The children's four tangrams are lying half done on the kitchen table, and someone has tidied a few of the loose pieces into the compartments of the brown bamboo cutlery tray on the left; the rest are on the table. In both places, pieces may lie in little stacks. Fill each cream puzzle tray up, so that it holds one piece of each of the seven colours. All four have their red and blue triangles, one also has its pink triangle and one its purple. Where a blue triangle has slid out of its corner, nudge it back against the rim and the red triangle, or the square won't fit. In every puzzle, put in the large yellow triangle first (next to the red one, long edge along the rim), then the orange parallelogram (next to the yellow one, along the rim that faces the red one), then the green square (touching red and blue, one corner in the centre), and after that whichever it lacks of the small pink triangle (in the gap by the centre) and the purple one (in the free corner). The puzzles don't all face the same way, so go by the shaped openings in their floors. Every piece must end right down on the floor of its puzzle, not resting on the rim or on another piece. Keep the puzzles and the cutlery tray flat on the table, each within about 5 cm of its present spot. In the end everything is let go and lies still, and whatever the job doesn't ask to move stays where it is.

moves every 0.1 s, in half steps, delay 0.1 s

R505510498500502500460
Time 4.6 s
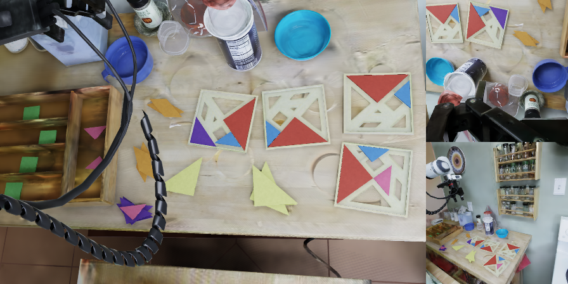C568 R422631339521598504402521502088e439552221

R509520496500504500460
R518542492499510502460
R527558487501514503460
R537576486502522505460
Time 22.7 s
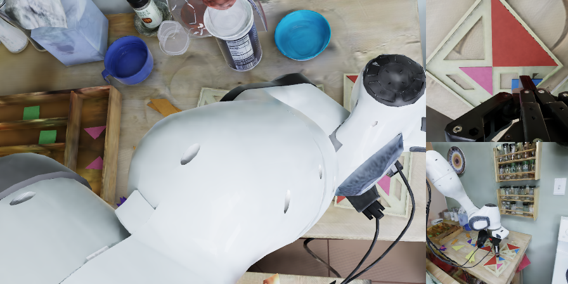C568 R526708304502600502446500584000e467560246

R530514500495500504500
R528512499495500504500
R528512499493500505500
R522512501493500505500
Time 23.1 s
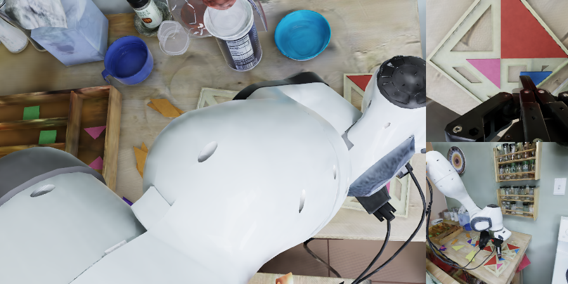C568 R529708304502600502446500584000e469561246

R524512502495498504500
R525512500495498504500
R523512499495500504500
R518512501495500504500
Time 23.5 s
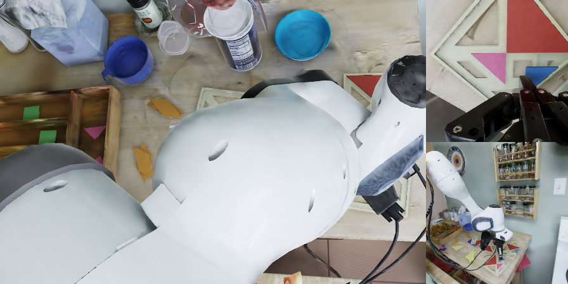C568 R532709303501600501445500584000e470561247

R512512502495500504500
R508512502495500504500
R507510504495500504500
R507510504495500504500
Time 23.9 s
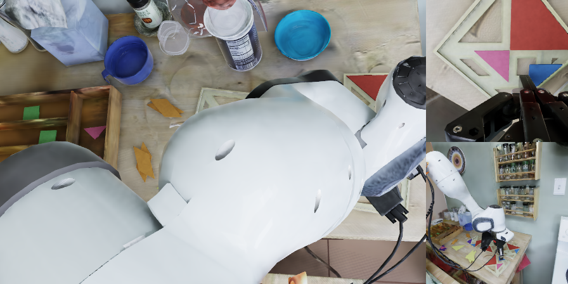C568 R533709303501600501445500584000e471562247

R507508504
R505508503
R504506502
hold
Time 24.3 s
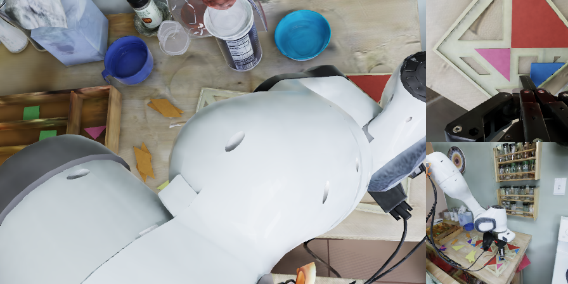C568 R534710303500600500445500584000e472563248

hold
R497496501
R496496500
R496496500
R496496498
R496496498
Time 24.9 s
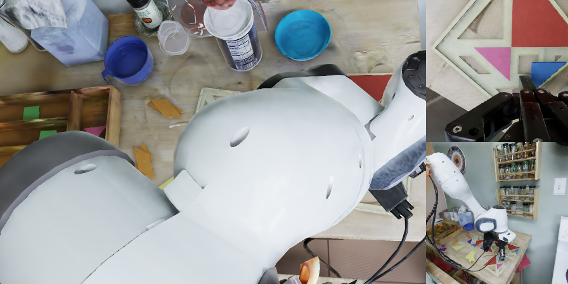C568 R534710304499600499445500584000e472563249

R496496498
R496496498
R498502499
R498508499
R498514499
R498518499
R500522500498498499500
R500522500
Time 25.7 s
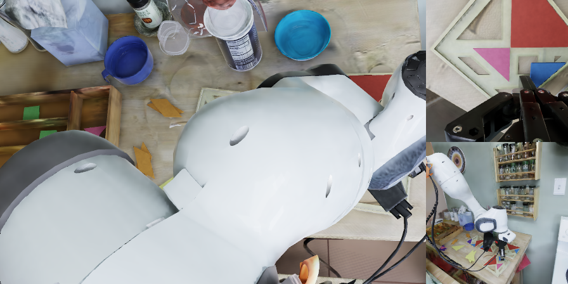C568 R534711304499600499445500584000e472563249

R502518501
R504514500
R506512501
R508510502
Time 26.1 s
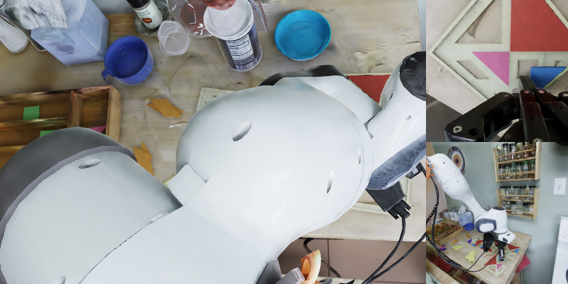C568 R533712304499600499445500584000e472563250

R508510502
R508510502
R508508502
R506506501
R505502503
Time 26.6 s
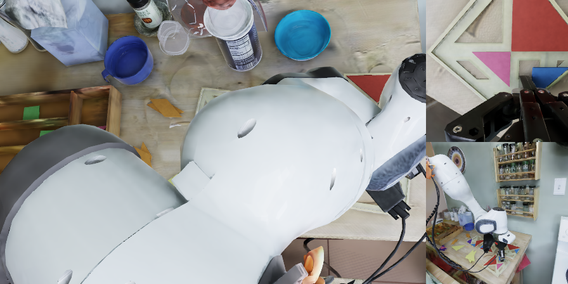C568 R533713304499600499445501584000e473564251

R504500502
hold
hold
hold
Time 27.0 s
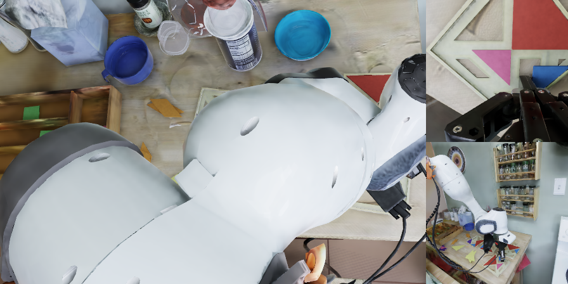C568 R534713304500600499445501583000e473564251

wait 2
R498500499
R496500500
R493500501
R490500501
R488500501
R486500501
R486500501
R484500500
R482500499
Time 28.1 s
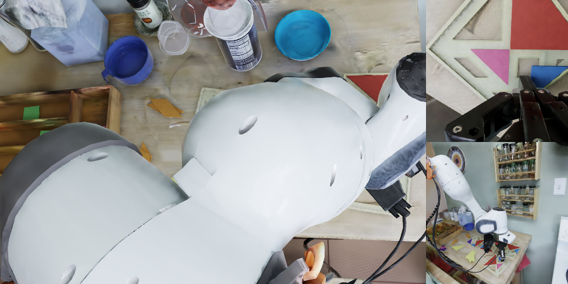C568 R533713304500600499444501583000e473564251

R482500499
R480500499
R479500498
R481500497
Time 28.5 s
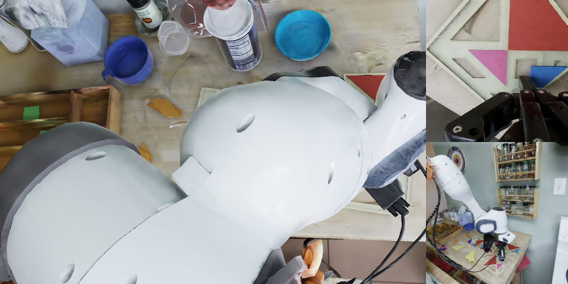C568 R533713305500600499443501582000e473564251

R484500496
R486498497
R486498497
R486498497
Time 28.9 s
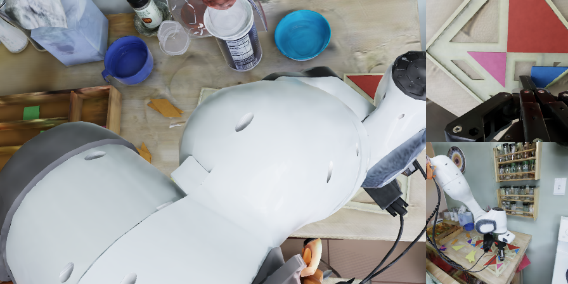C568 R532714305500600498443501582000e473564251

R486498497
R487498495
R488498496
R493498496
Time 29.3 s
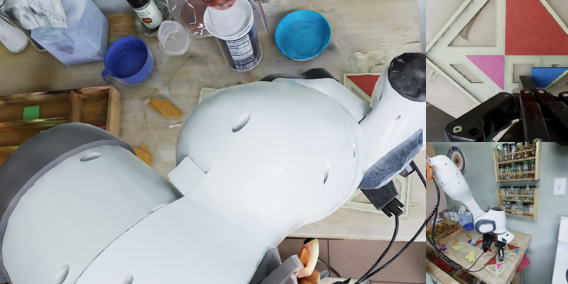C568 R531714305500600499445501583000e472564251

R496498498
hold
hold
R504498502
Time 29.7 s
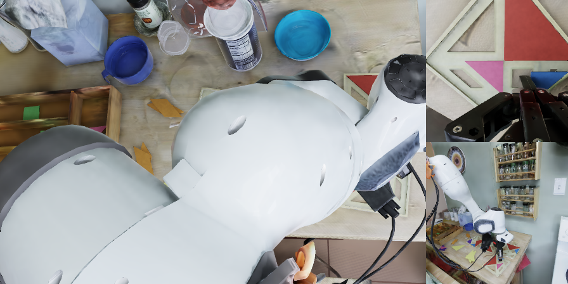C568 R530713304500600499445501583000e472564251

R504498502
R504498502
R504498502
R504498502
R504498502
R504498502
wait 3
R499500502
R496502500
R493502501
R491502500
R491502500
R489502499
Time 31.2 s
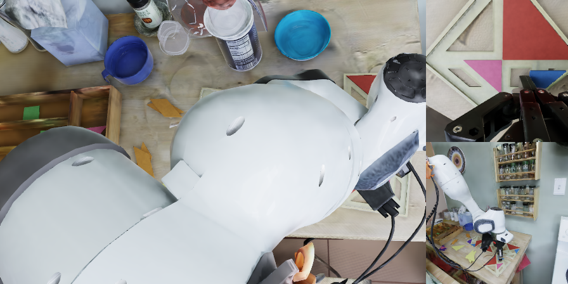C568 R530713305500600499444501583000e472563251

R488500498
R485500499
R488500498
R488500496
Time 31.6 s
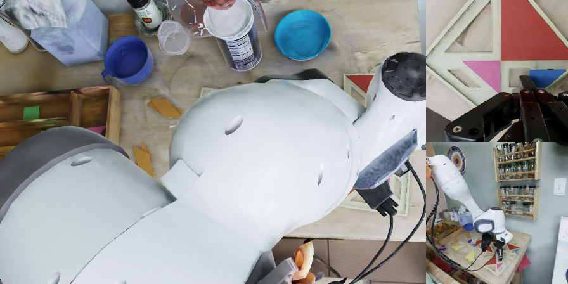C568 R529713305500600499445501583000e472563251

R489502494
R489502494
R489502494
R491500495
R494498499
hold
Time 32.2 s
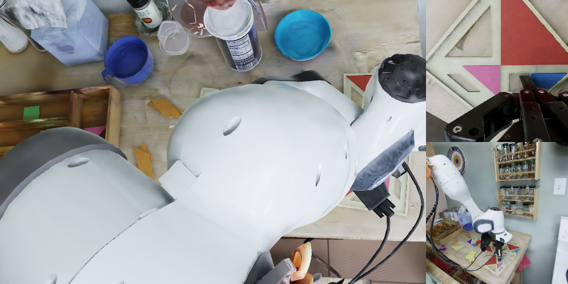C568 R528714304499600499445501583000e471563250

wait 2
R504502497
R504502497
R504502497
R503502499
hold
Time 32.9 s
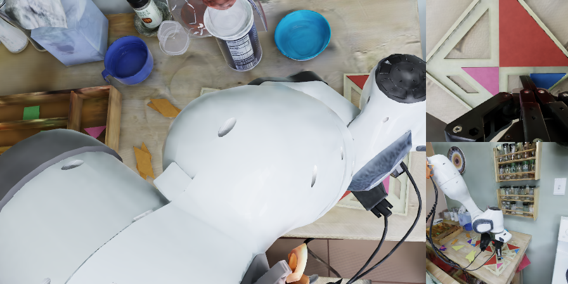C568 R528713305500600499445501583000e471563250

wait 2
R500498500
R500494500
R506496501
R512496504
R515496506
R514496508
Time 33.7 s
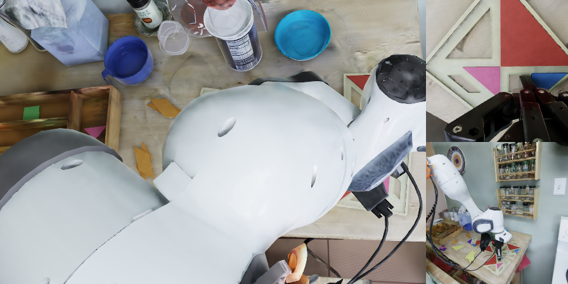C568 R528713304500600499445501584000e471563250

R511498508
R510500507
R508502507
R509504505
R509504505
R507506504
R507506504
R505506503
R505506503
R505506503
R505506503
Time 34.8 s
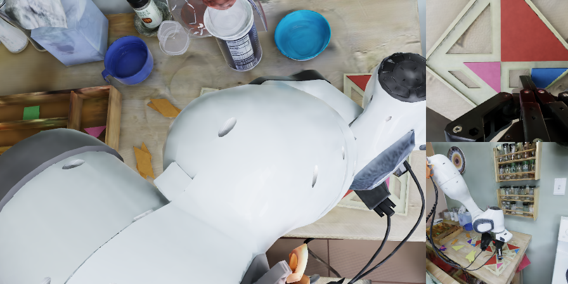C568 R529713305500600499445501584000e471563250

R504504502
hold
hold
hold
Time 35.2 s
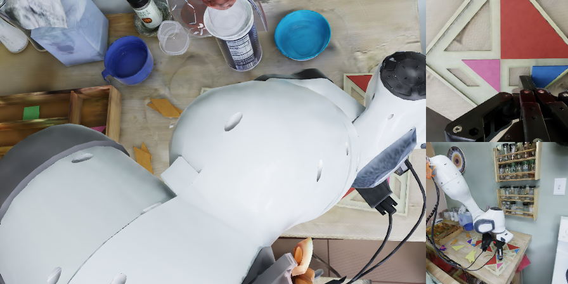C568 R530714306500600499445501584000e472564251

hold
hold
hold
hold
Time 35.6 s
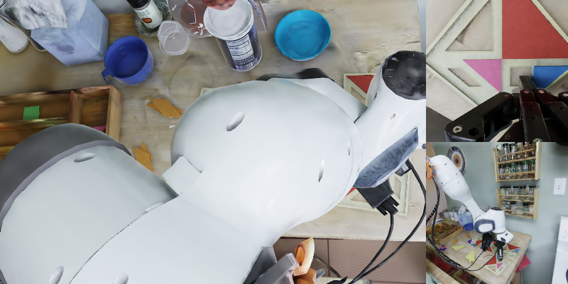C568 R530714305500600498445501583000e472564251

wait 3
R496498500
R493498501
R491498500
R491498500
R489498499
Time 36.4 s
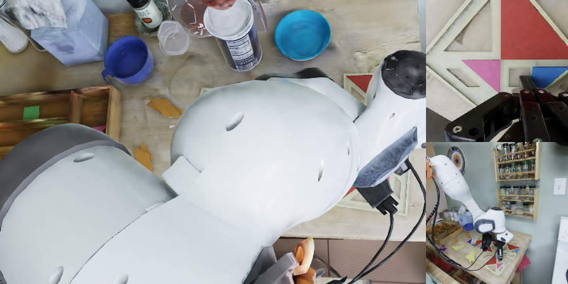C568 R529714306500600498444501583000e472564251

R488498498503500499500
R486498497
R486498497
R484498496
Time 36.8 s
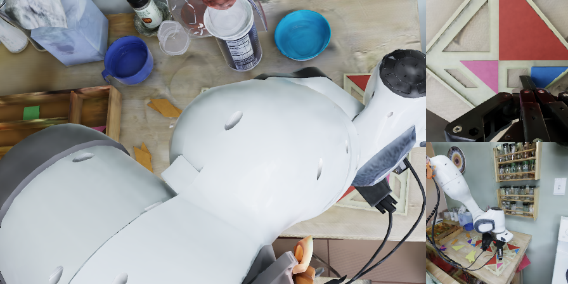C568 R529714306500600498444501583000e472564251

R484498496
R482498495
R484498496
R487498495
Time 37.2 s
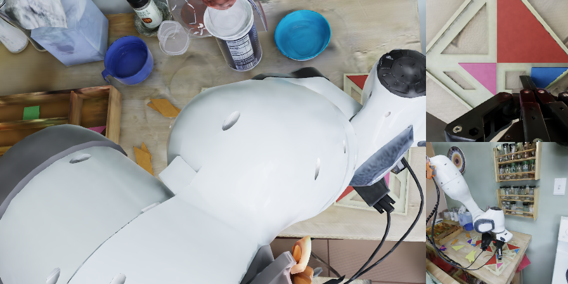C568 R528714306499600498443501582000e471564251

R488498496
R490498497
R492498498
R496498500
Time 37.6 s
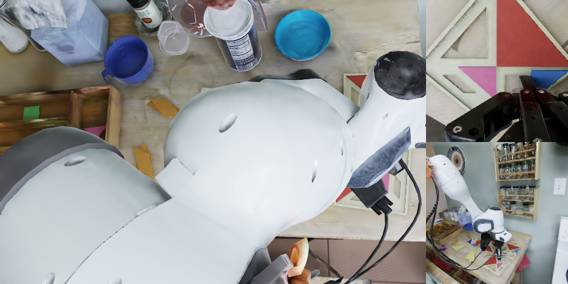C568 R527714305499600498443501582000e471563251

R496498503
R498498504
R500500504
hold
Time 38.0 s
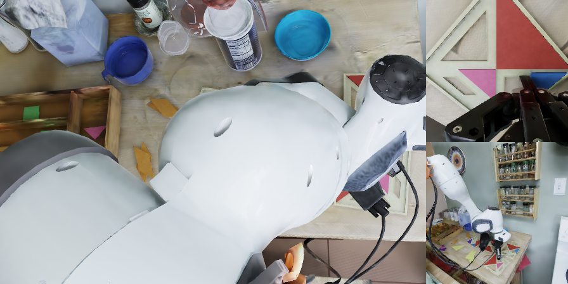C568 R526713305500600500444500583000e470563250

hold
hold
hold
hold
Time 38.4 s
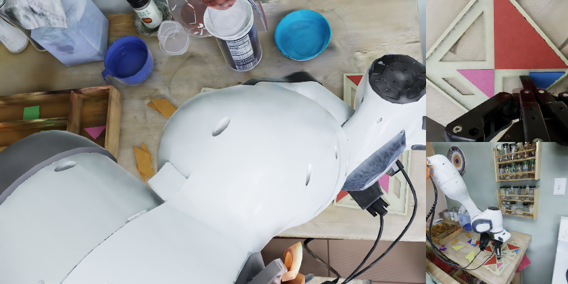C568 R526713306500600500444500583000e470563250

R502498501
R500494500
R506494501
R513494500
R518496501
R518496501
R515498501
R513500500
R512502499
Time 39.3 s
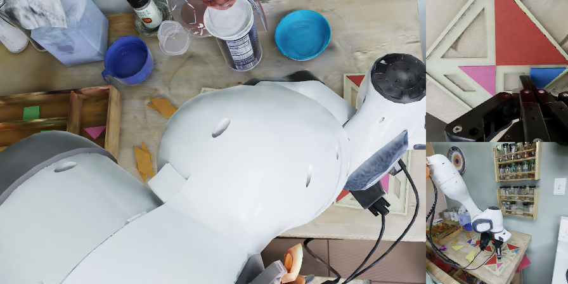C568 R527713306501600500445500583000e470563250

R512504499
R511506501
R511506501
R511506501
R511506501
R511506501
R509506500
R507506499
R505506498
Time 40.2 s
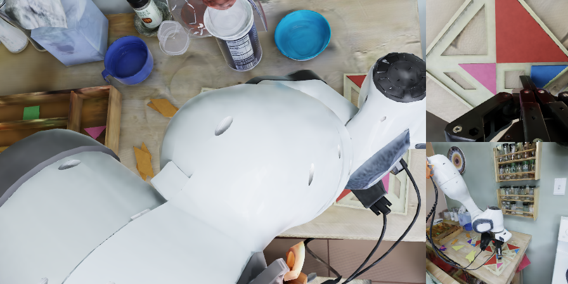C568 R528713306501600500445500584000e471563250

R504502497
hold
hold
R496498498
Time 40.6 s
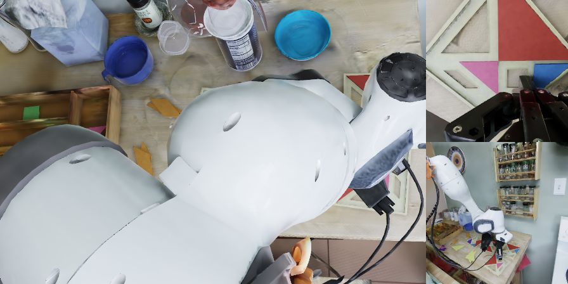C568 R529714306500600500445501583000e471564251

R496498498
R496498498
R496498500
R497498501
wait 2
R497498501
R495498502
R493498501
R492498502
R489498503
R486498504
R485498503
R485498503500498500500
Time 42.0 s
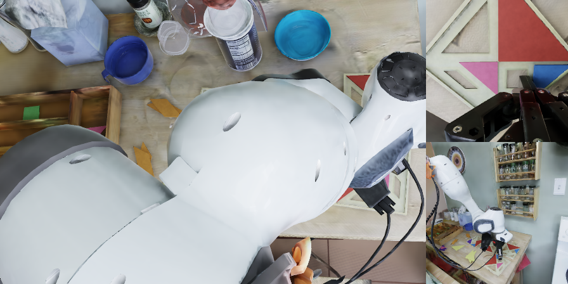C568 R529714306500600499444500583000e471564251

R483498502
R483498502
R484498500
R487498500
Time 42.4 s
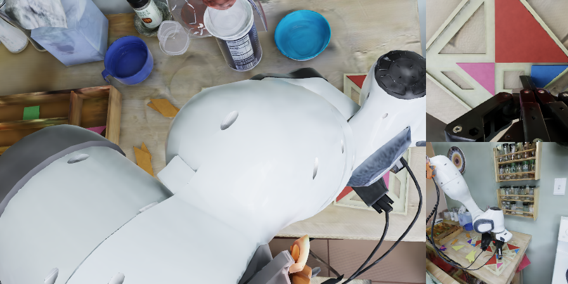C568 R528714307500600499443500582000e471564251

R488498498
R488498498
R488498498
R489498499
R492498498
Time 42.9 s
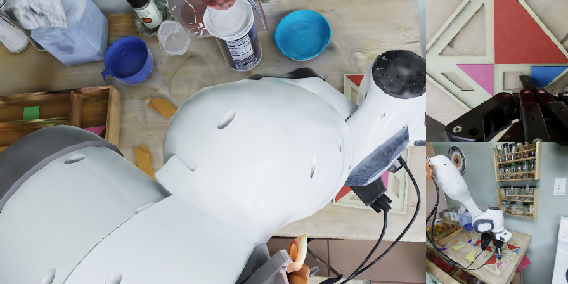C568 R527714307500600499443500582000e471563251

R496498498
hold
hold
R504500502
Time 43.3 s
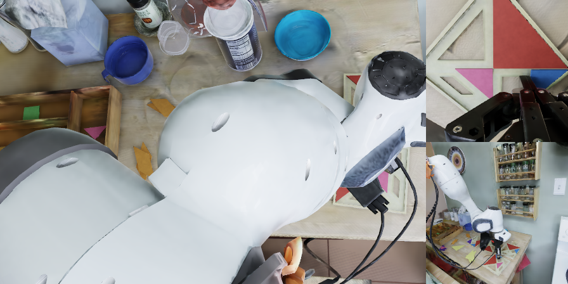C568 R526713306499600499443500582000e470563251

R504500502
R504500502
hold
hold
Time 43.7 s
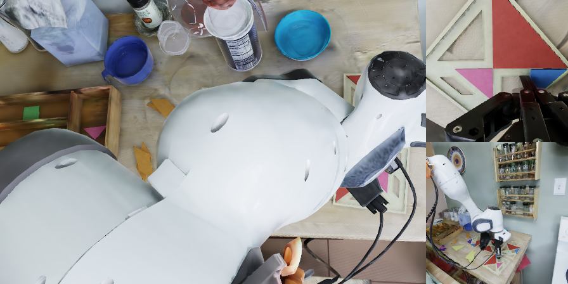C568 R526713306500600499443500582000e470563250

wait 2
R503496499
R502490496
R502484496
R500478496
R503472499497494501500
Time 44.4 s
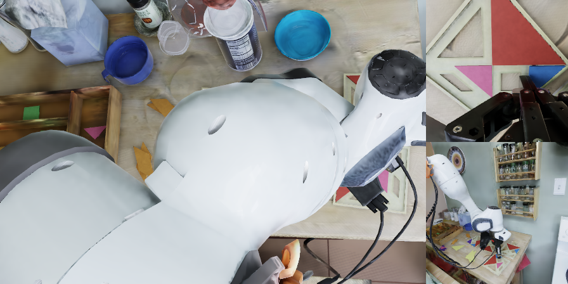C568 R526712307500600500444500583000e470562250

R504470500497490501500
R509474509496476503500
R516480517496460503500
R521488525496448503500
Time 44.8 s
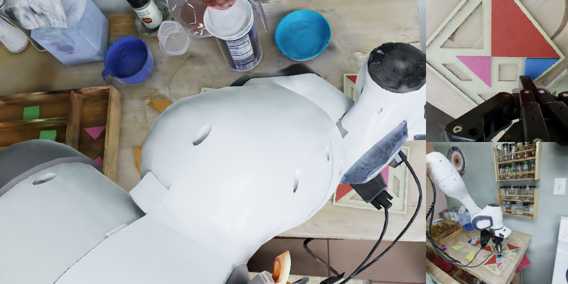C568 R527708309502600501439500580000e468561248

R524494527495442504500
R527500526495440504500
R528506524494440503500
R529512522494440503500
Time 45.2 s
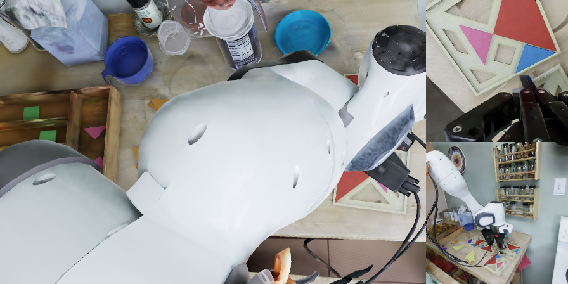C568 R528706312502600502423500564000e469561248

R528516524494438503500
R528516524495438504500
R528516524495438504500
R529516522495438504500
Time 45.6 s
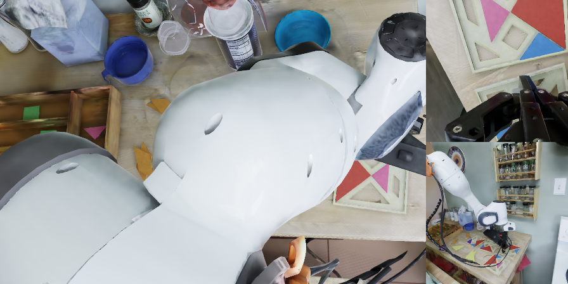C568 R531706316502600501407502537000e471563250

R527514521495438504500
R526516523495438504500
R526516523495438504500
R526516523494438503500
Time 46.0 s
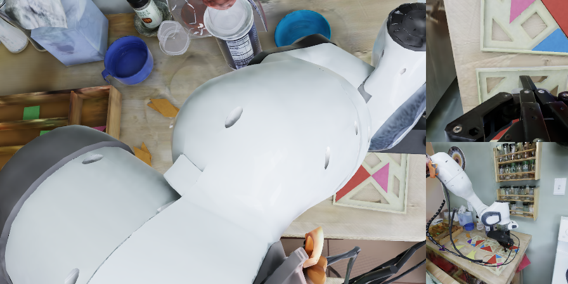C568 R534706319502600501400502509000e474565251

R528516524494440503500
R527518526495440504500
R529518527495438504500
R529520527495438504500
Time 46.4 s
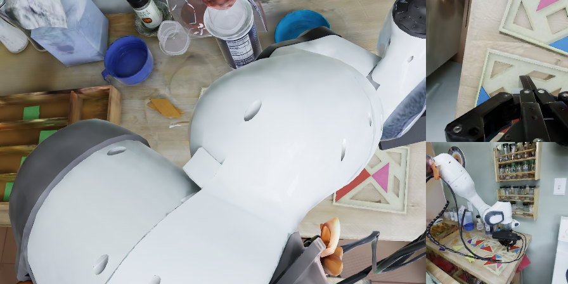C568 R536706323503600501402503481000e476566253

R530520530495438504500
R524520522495456504500
R523520521495462504500
R522518519495466504500
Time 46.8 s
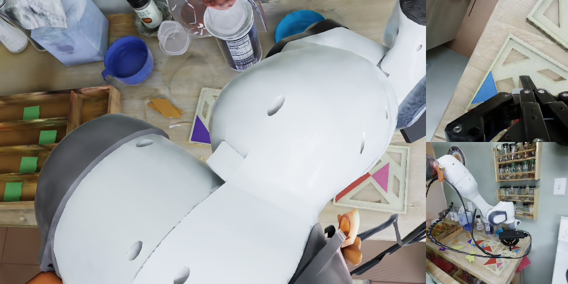C568 R539707327503600501410503457000e479569254

R522518519497466505500
R521518516497468505500
R521518516497472505500
R521518516495476504500
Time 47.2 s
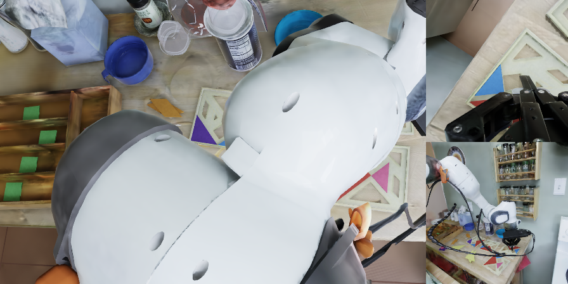C568 R541708329503600501416503445000e481570255

R519518515495480504500
R514516512495484504500
R512516507497488505500
R510516503497492505500
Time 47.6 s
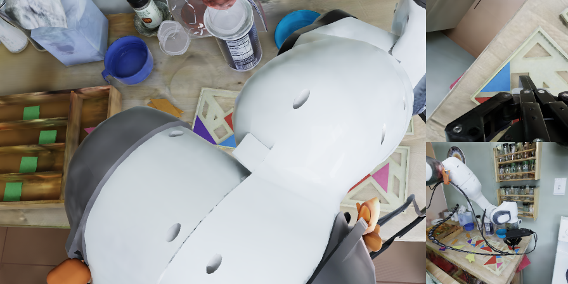C568 R542708331503600501420503440000e482571256

R509514500497492505500
R507514499497492505500
R506514501497492505500
R506512501497494505500
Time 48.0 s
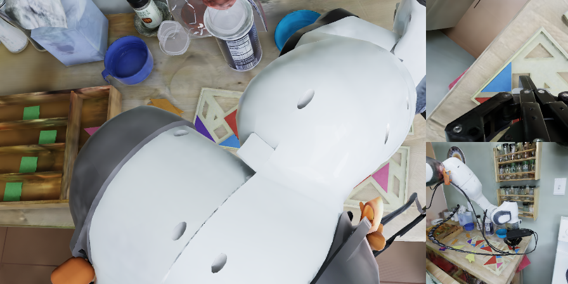C568 R543709331502600501421502438000e483572256

R506510501
R504506502
hold
hold
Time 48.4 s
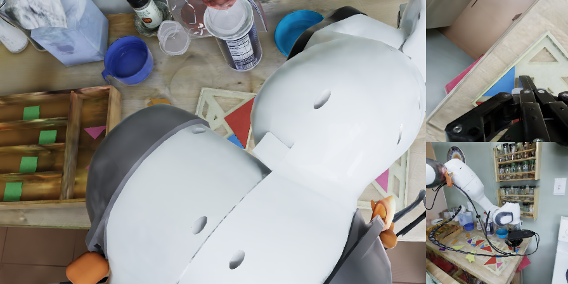C568 R544710331500600500423500437000e485574257

R496496500
R496496498
R496496498
R499496497
R499496497
R499496497
R499498497
R499498497
R496502498
R496508498
R496514498
R495518497
R495522497
R496522500
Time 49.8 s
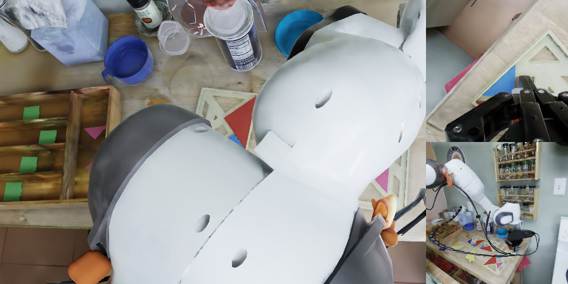C568 R543711331500600499423499436000e485574257

R497520501
R499516502
R501514503
R501512503
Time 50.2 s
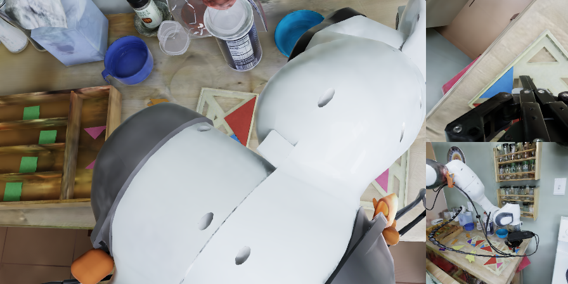C568 R543712331499600499423499436000e486574258

R501512503
R502510505
R501506503
hold
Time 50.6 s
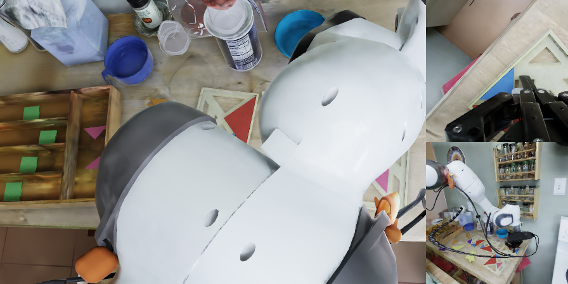C568 R543713331499600499423499436000e486575258

hold
hold
hold
hold
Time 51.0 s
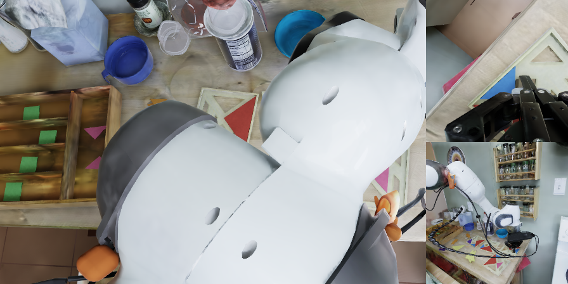C568 R543714332500600500423500436000e486575258

hold
hold
hold
hold
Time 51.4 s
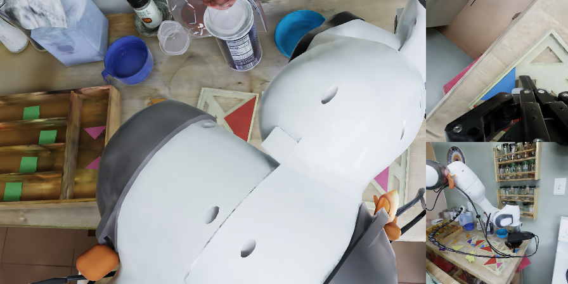C568 R543714332500600500423500437000e486575258

hold
R502498501
R500498504
R501498507
R500498509
R501498510
R503498511
R505498512
R507498513
